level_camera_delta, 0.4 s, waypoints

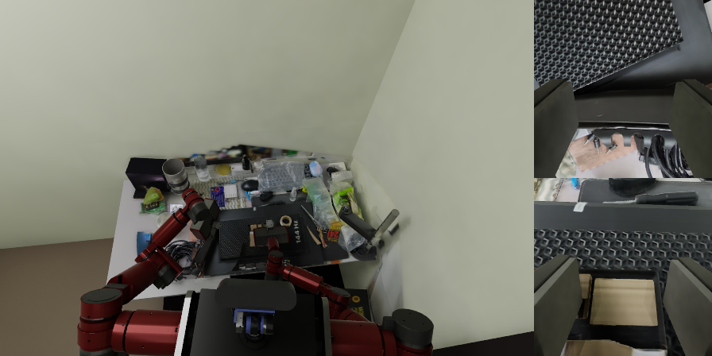R 39 1309 615, -9 64 77, 99 0 12, 46. L -201 1222 544, 20 98 -7, -30 0 -95, 51. Camera 1380, 2 83 56, 100 -2 0

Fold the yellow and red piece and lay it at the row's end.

R504457468500499500509 L500500500500500500499
